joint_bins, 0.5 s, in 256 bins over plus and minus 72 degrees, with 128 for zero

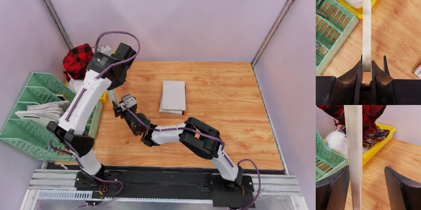R joints 67 127 78 60 32 -4, 323 215 191, 81 56 17, 57 -82 -2, 55. L joints -29 98 120 -90 -41 -54, 328 229 310, 56 44 -70, 57 -82 -6, 12. Camera -168 13 939, 53 2 -85, 3 -100 -1

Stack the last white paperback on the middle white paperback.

128 128 128 128 128 128 161 128 128 128 128 128 128 0
